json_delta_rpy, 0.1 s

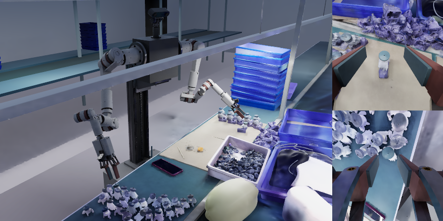R 521 -724 78, 39 5 -92, -87 -31 -38, 34. L 582 300 126, 67 32 -67, 46 -89 4, 64. Base. Camera 1630 -1482 892, -66 66 -34, 71 71 0

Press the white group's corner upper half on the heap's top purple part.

{"right": {"position": {"x": 0.5, "y": 0.0, "z": 0.3}}, "left": {"position": {"x": 11.5, "y": 8.7, "z": -2.7}, "rotation": {"roll": -2.3, "pitch": 3.1, "yaw": 0.7}, "grip": 0.84}}
